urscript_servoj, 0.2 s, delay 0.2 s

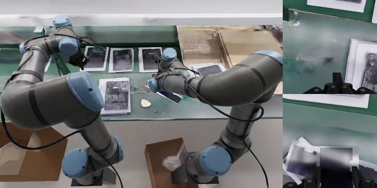R joints -58 -109 -114 -38 87 23, 557 -129 45, 18 3 -98, 15 -99 0, 51. L joints -69 -99 -97 -75 91 11, 548 374 207, 0 0 -100, 16 -99 0, 0. Camera -115 15 941, 53 0 -85, -2 -100 -1
servoj([-1.0058, -1.9092, -1.9932, -0.6581, 1.5230, 0.4036]) # right
rq_move(105) # right
servoj([-1.2117, -1.7193, -1.6963, -1.3173, 1.5926, 0.1984]) # left
rq_move(254) # left

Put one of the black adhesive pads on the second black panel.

servoj([-1.0374, -2.0512, -1.7447, -0.7719, 1.5304, 0.3887]) # right
rq_move(222) # right
rq_move(255) # left
